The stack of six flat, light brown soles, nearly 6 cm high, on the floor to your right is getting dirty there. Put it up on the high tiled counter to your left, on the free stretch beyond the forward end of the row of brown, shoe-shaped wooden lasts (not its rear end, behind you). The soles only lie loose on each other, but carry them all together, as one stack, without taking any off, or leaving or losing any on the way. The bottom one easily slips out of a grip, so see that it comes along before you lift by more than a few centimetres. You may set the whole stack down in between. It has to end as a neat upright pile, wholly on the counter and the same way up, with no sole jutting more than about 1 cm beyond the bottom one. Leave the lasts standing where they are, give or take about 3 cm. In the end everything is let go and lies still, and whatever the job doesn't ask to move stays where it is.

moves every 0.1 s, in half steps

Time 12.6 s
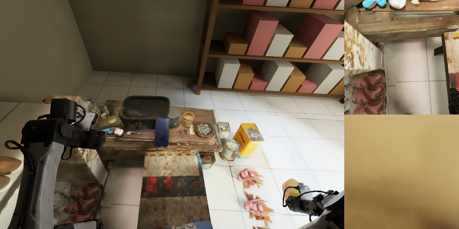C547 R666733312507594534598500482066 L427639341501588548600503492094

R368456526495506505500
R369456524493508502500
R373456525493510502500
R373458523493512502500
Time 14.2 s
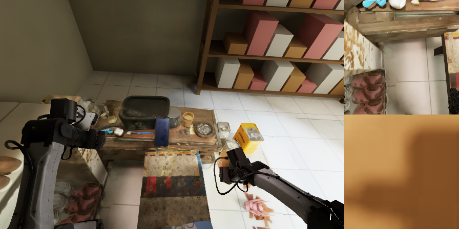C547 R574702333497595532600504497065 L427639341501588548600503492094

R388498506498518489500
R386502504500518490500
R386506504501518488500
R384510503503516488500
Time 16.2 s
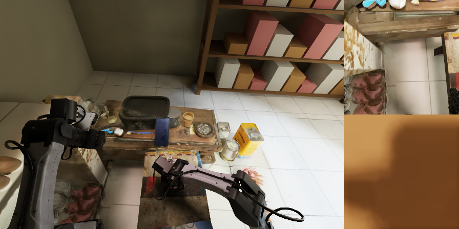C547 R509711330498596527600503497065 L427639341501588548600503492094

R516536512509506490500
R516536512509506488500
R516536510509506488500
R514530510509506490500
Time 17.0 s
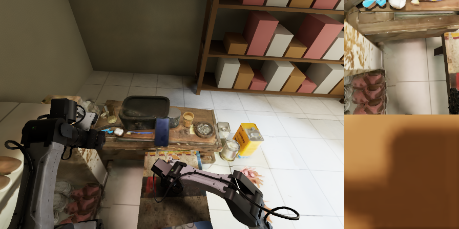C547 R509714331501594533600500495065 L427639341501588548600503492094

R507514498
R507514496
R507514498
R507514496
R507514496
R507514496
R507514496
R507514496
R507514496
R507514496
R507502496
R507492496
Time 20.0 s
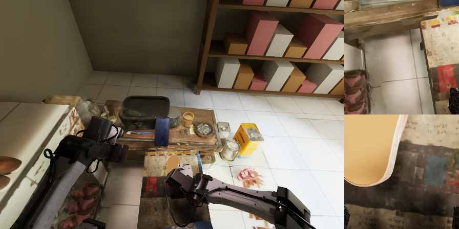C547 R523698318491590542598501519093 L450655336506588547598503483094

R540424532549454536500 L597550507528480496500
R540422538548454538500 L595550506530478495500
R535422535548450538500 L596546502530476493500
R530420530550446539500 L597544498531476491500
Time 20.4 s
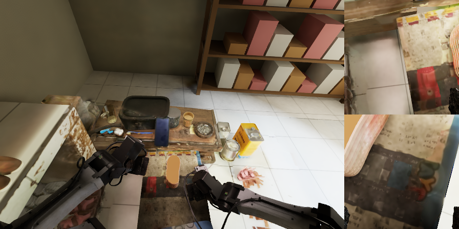C547 R538696320477583551594505535093 L469667332506585553598505482094

R530420528550444539500 L598546495531476491500
R531420526552442539500 L596556492529476492500
R529418523555442538500 L596560486527478492500
R528416519557438536500 L596556484527478492500
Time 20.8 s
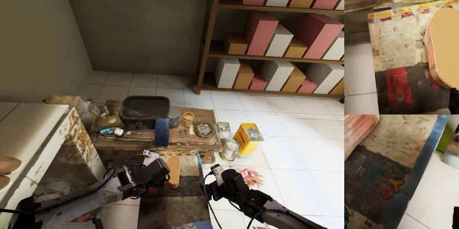C547 R553695323460573556586510550093 L486678326505580560599505484094

R527414515560436535500 L596552478527478490500
R530414513562434533500 L595552473527480490500
R527414506563432529500 L580546474525482490500
R526416502565430528500 L569536479525482491500
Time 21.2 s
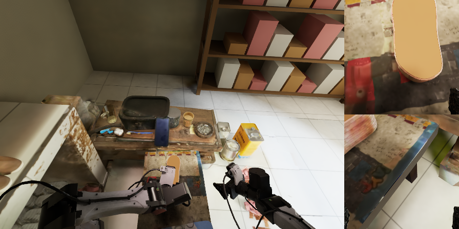C547 R565694326445561556578514561093 L501688320505576564599506486094

R509418496562436523500 L549516491521482491500
R498430491557442518500 L539502499519486490500
R480436487549452512500 L525484508517488490500
R476440490543464508500 L514480511516490494500
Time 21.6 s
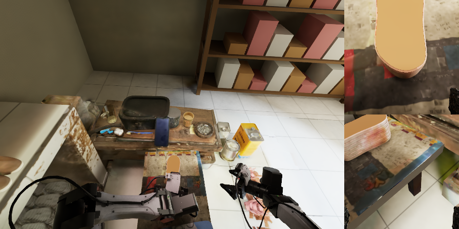C547 R570690326429547552563511577093 L507693316504573568599503491094

R476442496537474507500 L507482512513492497500
R482448500532480505500 L505484512513494499500
R485450503530484503500 L504486509512496501500
R486452505528486503500 L504486509512496501500
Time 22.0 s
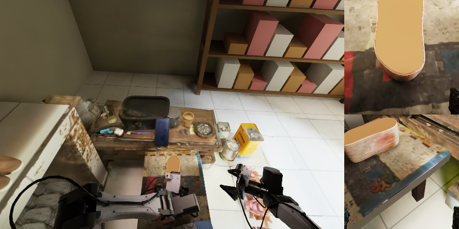C547 R568688325425544549558509581093 L508693317504572570600502492094

R490456506526490502500 L504488509510496500500
R492462506522492501500 L501492506506498501500
R497472505516496502500 L499496504
R499486504508498500500
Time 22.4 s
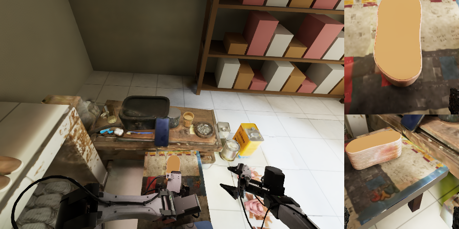C547 R567684326422538550554501584093 L508691318503569572600502494094

R501494502
hold
hold
hold
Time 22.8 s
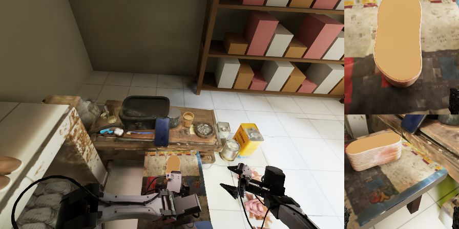C547 R567683326422537550554499584093 L508691318503569572600502494094

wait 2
R500504500
R500504500
R500504500
R500504500
R500506498 L499508506
R500506498 L499516512
R500506498 L499536529498502500500
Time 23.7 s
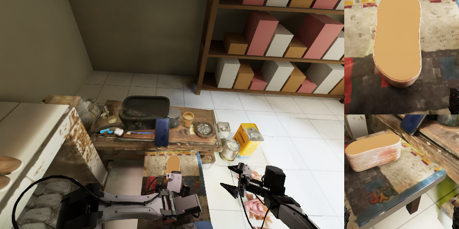C547 R567683326422537551554499584093 L509691319503569573600502493094

R500504500 L500554541498506500500
R500504500 L495576554498506501500
L497590557496508501500
L503586548496508499500
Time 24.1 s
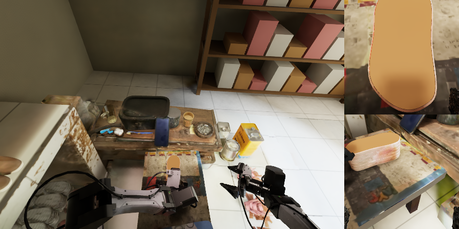C547 R567683327423537551555499584093 L507701327501569573600505494094

L506576543497508495500
L510556529498508493500
L508542518498508493500
L506532510498506493500
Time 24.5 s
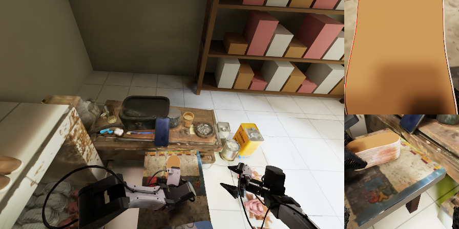C547 R567683327423538551555499584093 L508709331503568573600505492094

L501530504497506495500
L496532501497504497500
L492534500
L490530498
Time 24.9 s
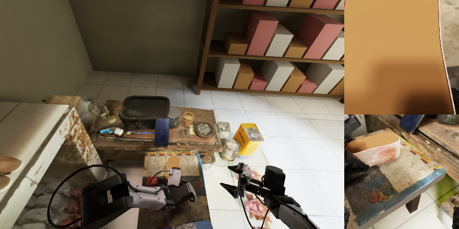C547 R567683327423538551555499584093 L509711332505568573599504490094

L490524498
L490520498
L490518500
L488520497494502499500
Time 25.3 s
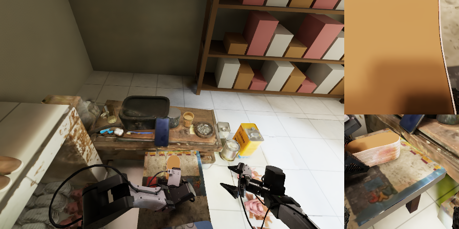C547 R567683327423538551555499584093 L509711332505568573599503490094

L488520497494502499500
L490516498
L498508500
L496506499
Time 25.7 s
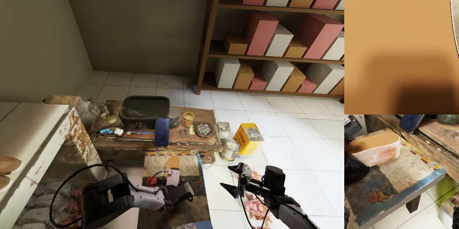C547 R567683327423538551555500584093 L509713332506569573599502490094

L497506497
L495504497
L495504497
L495506497
L495504497
L495504497
L495504497
L495504497
L495504497497498503495
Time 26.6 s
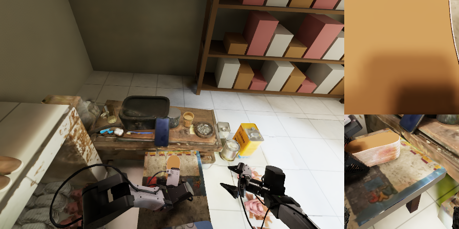C547 R567683327423538551555500584093 L509713332507568573599501490094

L495504497497498503495
L495504497498500501491
L497502497500500502491
L497502497500500502491
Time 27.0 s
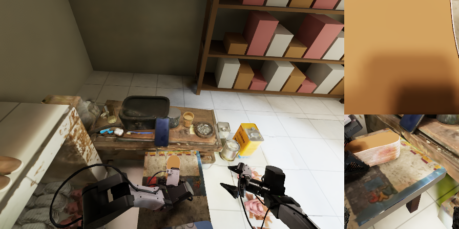C547 R567683327423538551555500584093 L508713332506568573599502490082

L499502498500500502491
L499502498500500502491
L499502498500500502491
L499502498500500502491
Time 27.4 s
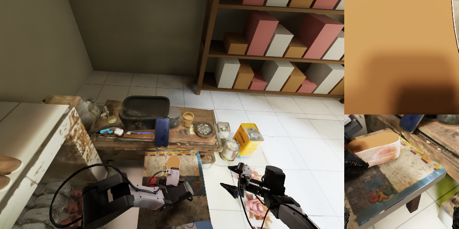C547 R567683327423538551555500584093 L508713332506568573599502490069

L499502498500500502491
L499502498500500502491
L499502498500500502491
L499502498500500502495
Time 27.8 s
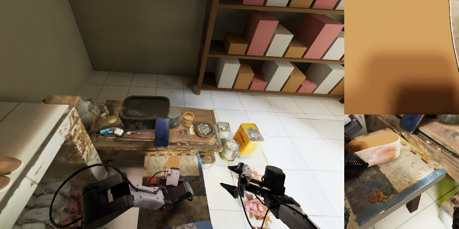C547 R567683327423538551555500584093 L508713332506568573599502490065

L499502498500500502495
L499494498500500502495
L500486498498500501506
L499474498
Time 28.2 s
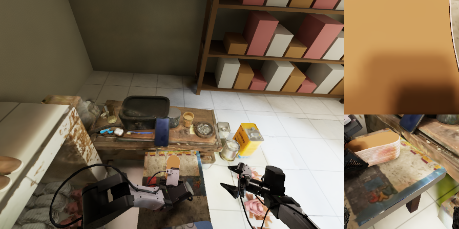C547 R567683327423538551555500584093 L508713332506569572599502490065

L500460498
L502454499
L508448502
L515452506504500493500
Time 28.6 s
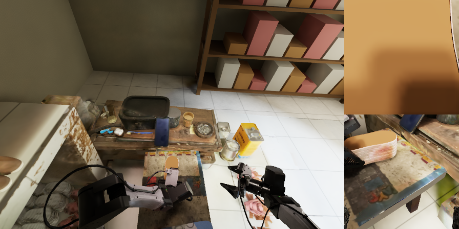C547 R567683327423538551555500584093 L506712331503572570599507490065

L520454509507500489500
L524456512509500488500
L526456512509500488500
L525456514509500488500
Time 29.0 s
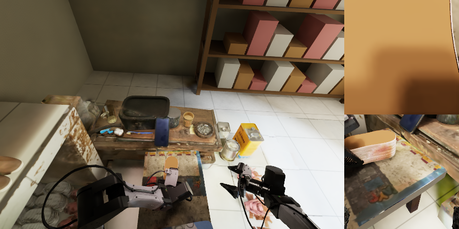C547 R567683327423538551555500584093 L505712330502572569599508489065

L525456514509500488500
L525458514510500486500
L525462516510498486500
L523468516509498488500
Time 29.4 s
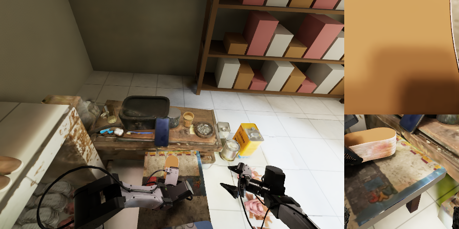C547 R567683327423538551555500584093 L506709330503572569599506489065

L518478512508498492500
L510488509508498494500
L504494507505498495500
L502494509505498497500
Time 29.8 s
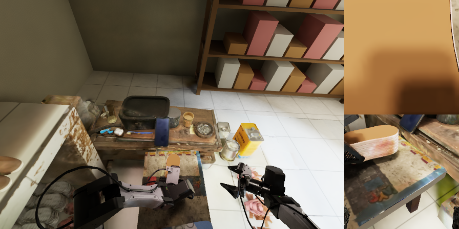C547 R567683327423538551555500584093 L508707331506571570599503489065

L501496506
L499496504
hold
hold
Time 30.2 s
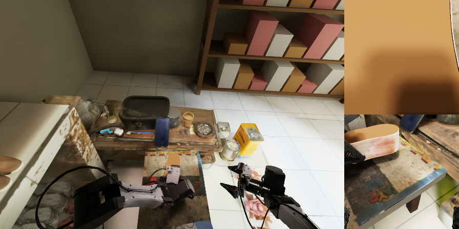C547 R567683327423538551555500584093 L508707332506570571599502490065

hold
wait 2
L498490501
L495478503500498500500
L490450508502496500500
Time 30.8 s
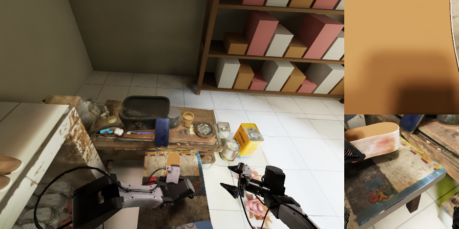C547 R567683327423538551555500584093 L508705332506569572599501490065

L480428514501494502500
L458402519501492504500
L436390520498488508500
L412392516497488512500
